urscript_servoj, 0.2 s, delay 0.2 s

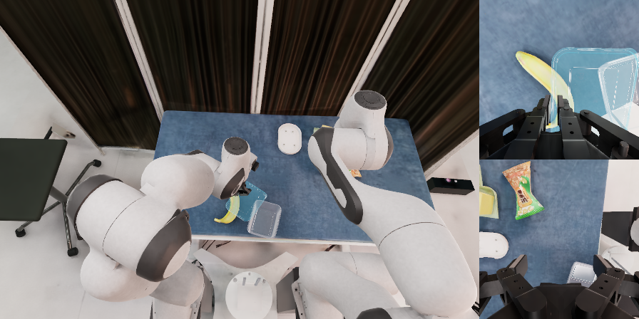R joints -1 -40 0 -153 -1 113 45, 336 -258 318, 1 -1 -100, -100 1 -1, 85. L joints -20 -7 -13 -159 -2 151 -41, 323 51 118, -1 1 -100, -56 -83 0, 9. Camera -108 41 1160, 48 0 -88, 1 -100 1
servoj([-0.0181, -0.7056, 0.0055, -2.6687, -0.0119, 1.9763, 0.7877]) # right
rq_move(0) # right
servoj([-0.3439, -0.1276, -0.2208, -2.7753, -0.0434, 2.6282, -0.7142]) # left
rq_move(228) # left

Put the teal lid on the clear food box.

servoj([-0.4642, -0.2381, -0.4121, -2.8781, -0.1994, 2.6435, -1.1999]) # left
rq_move(255) # left
